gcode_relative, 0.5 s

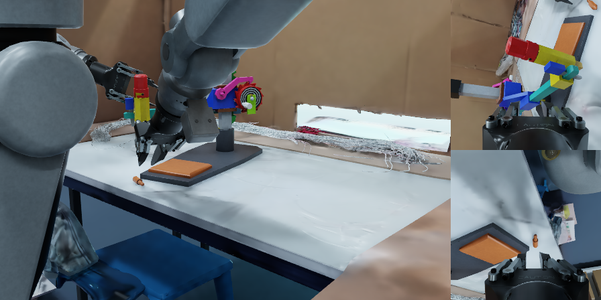R 231 -14 49, 19 70 -68, -95 32 6, 23. L 409 175 134, 43 -84 -32, -31 19 -93, 38. Camera -270 -672 272, 71 66 -24, 68 -73 1

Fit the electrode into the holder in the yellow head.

T1 G91 G1 X-3.8 Y-5.2 Z-1.7 A-2.4 B-2.1 C1.2 S23.4
T2 G91 G1 X-0.5 Y0.7 Z-17.9 A-6.9 B-11.3 C4.2 S38.7
